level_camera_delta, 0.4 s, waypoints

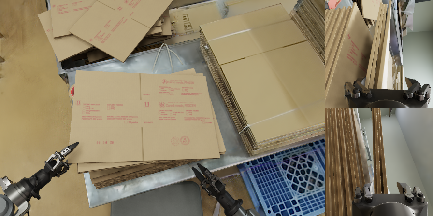R 126 876 125, -66 -9 75, 20 -98 6, 61. L -286 795 179, 66 21 72, 18 -98 12, 89. Camera 1096, 0 92 38, 100 0 0

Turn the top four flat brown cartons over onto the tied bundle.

R500500500500500500499 L505485500501501501500
